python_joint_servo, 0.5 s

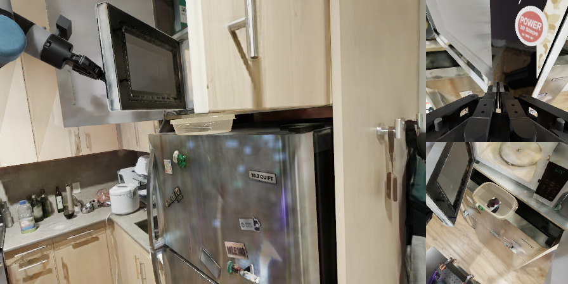R joints -165 -61 148 -235 -111 13, 444 165 105, 85 -14 -50, -17 -99 0, 1. Camera 228 -558 -29, 62 78 -10, 77 -63 -8
arm.servo_j([-2.882, -1.071, 2.591, -4.094, -1.935, 0.226])
arm.gripper.move(0.001)

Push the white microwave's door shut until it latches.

arm.servo_j([-3.310, -1.061, 2.558, -4.110, -1.511, -0.033])
arm.gripper.move(0.000)
